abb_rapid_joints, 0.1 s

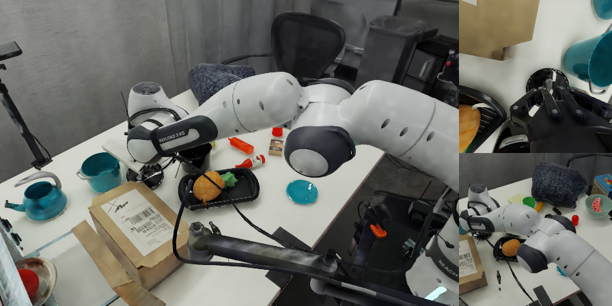R joints 20 73 -10 -48 13 135 91, 820 231 43, 24 8 -97, 95 17 25, 21. Camera 109 588 747, 52 -57 -64, -74 -67 0
MoveAbsJ [20.4,72.5,-9.9,-47.9,12.6,134.6,90.7], vmax, fine, tool0;
g_MoveTo 20.8;

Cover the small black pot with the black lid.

MoveAbsJ [20.4,69.3,-9.5,-51.2,12.6,134.6,88.7], vmax, fine, tool0;
g_MoveTo 0.0;
